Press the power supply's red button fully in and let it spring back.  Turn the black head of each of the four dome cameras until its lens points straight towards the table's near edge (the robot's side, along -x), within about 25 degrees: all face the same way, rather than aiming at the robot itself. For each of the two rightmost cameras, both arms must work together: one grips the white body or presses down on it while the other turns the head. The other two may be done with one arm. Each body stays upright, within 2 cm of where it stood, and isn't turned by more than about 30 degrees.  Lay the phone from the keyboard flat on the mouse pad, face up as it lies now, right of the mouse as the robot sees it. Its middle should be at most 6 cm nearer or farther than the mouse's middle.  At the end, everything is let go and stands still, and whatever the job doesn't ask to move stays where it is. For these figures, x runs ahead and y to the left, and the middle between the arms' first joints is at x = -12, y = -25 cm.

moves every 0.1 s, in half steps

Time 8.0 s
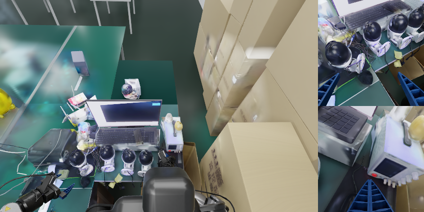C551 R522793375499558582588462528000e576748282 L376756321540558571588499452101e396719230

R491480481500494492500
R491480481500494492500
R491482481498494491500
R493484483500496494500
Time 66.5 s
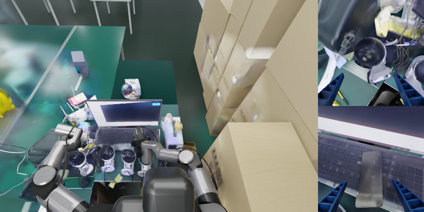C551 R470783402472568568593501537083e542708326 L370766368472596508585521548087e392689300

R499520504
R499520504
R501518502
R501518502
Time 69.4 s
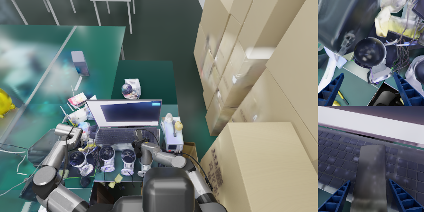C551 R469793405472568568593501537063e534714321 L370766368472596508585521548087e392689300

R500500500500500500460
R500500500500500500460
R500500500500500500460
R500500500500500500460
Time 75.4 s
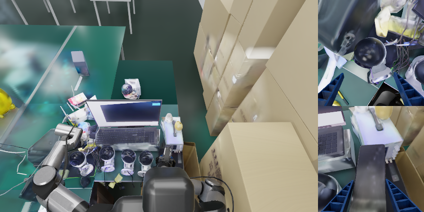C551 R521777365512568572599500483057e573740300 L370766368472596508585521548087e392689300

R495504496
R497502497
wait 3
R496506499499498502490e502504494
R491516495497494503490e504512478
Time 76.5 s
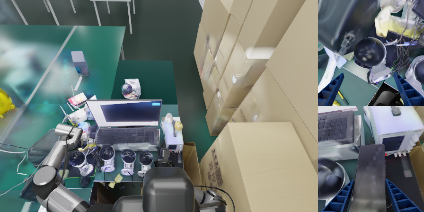C551 R516785363498573569600506495057e574746289 L370766368472596508585521548087e392689300

R517560486497488511490e501530394
R539562487500492506490e499524385
R560562480502496501490e495514384
R576558477503500497490e492504387
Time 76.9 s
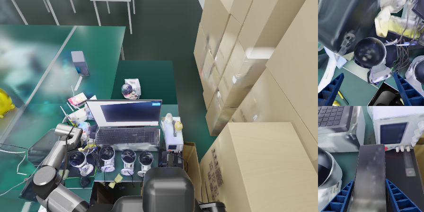C551 R523798361489571569599510506057e573751264 L370766368472596508585521548087e392689300

R588556470504502493490e490496393
R591550467505502489490e491490403
R586542463504502487490e491486418
R568530468503502489490e491486439
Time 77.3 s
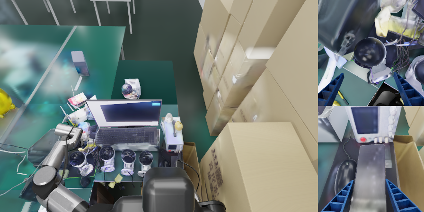C551 R540806355494569573600502506057e571750246 L370766368472596508585521548087e392689300

R542518477502502494490e494490463
R517508491e498496485
R504502499
hold
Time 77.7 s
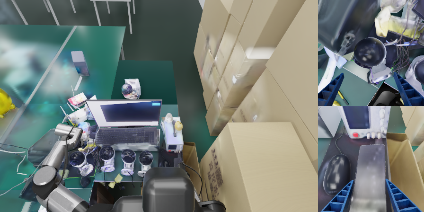C551 R543808353496569573600500506057e571749242 L370766368472596508585521548087e392689300

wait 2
R502508507
R504516514
R507518517
R506514516e524502526
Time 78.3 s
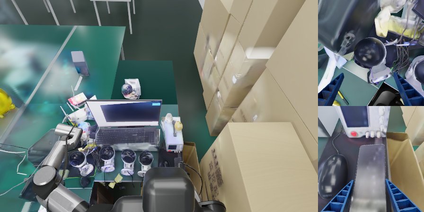C551 R544811355496569573600501505057e571749245 L370766368472596508585521548087e392689300

R505514512e526500525
R503514509
R500514506
R502512507
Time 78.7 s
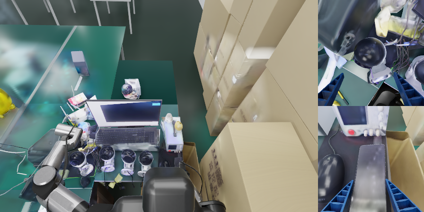C551 R545814356496569573600501505057e574749247 L370766368472596508585521548087e392689300

R502510507
R500508506e514500515
R501508504e515498513
R499508502
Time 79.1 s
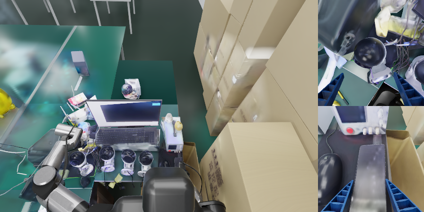C551 R545816357496569573600501505057e575749250 L370766368472596508585521548087e392689300

R500508500
R498508501
R498508501
R498508501
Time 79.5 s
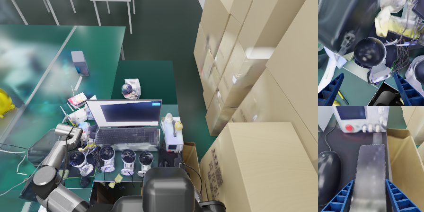C551 R545818357496569573600501505057e575750250 L370766368472596508585521548087e392689300

R499508502e511500512
R499506502e513498512
R499506502
R499508502
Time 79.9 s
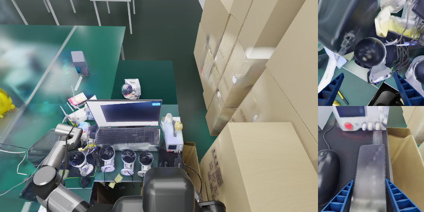C551 R545820357496569573600501505057e576749251 L370766368472596508585521548087e392689300

R499508502
R498504501
hold
hold
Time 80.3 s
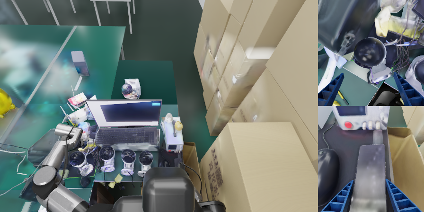C551 R545821357496568573600501506057e576750251 L370766368472596508585521548087e392689300

hold
hold
R500502500500500500514
R500502500500500500508
R500500500500500500506
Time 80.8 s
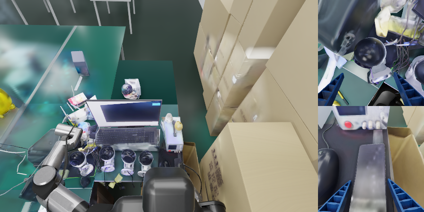C551 R545821357496568573600501506066e576750251 L370766368472596508585521548087e392689300

hold
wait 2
R498488499
R498476499
R501472496
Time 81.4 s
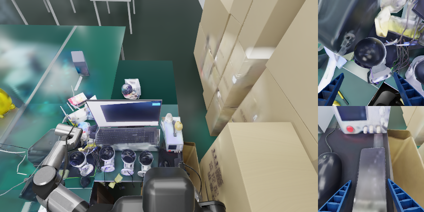C551 R545818358495568573600501505065e577749251 L370766368472596508585521548087e392689300

R502474494
R501474496
R501474496
R501478496
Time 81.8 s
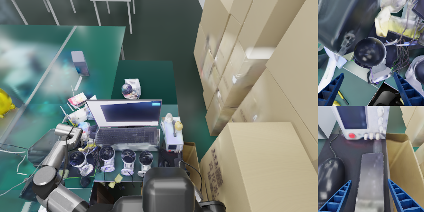C551 R545811358496568573600501505065e579749250 L370766368472596508585521548087e392689300

R498480491
R495478488
R492478485
R492478485
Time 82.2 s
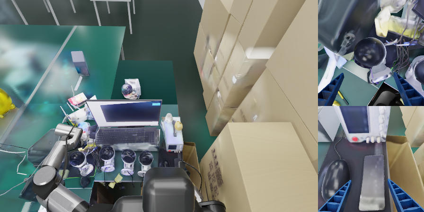C551 R544806356495568573600501505065e579748249 L370766368472596508585521548087e392689300

R494478486
R494476486
R495480488
R498492493
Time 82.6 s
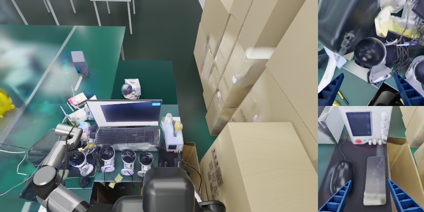C551 R542802354495568573600501505065e579748248 L370766368472596508585521548087e392689300

R501500496
R503502497
R503502497
R503502497
R503502497
hold
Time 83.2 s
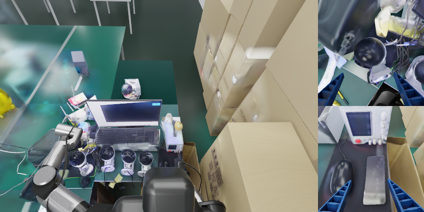C551 R542802354495568573600501506065e579748247 L370766368472596508585521548087e392689300

hold
hold
hold
hold
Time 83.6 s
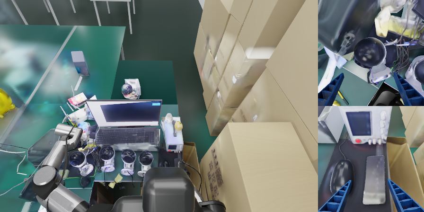C551 R542802354495568573600501506065e580748247 L370766368472596508585521548087e392689300

hold
hold
hold
hold
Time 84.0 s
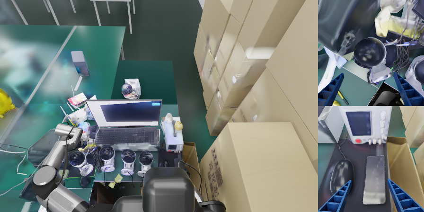C551 R542802354495568573600501506065e580748247 L370766368472596508585521548087e392689300

hold
hold
hold
hold
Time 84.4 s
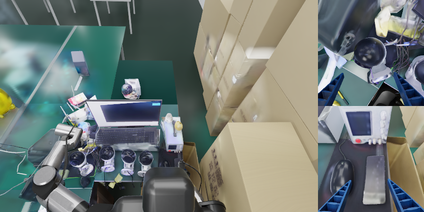C551 R542802354495568573600501506065e580748247 L370766368472596508585521548087e392689300

done
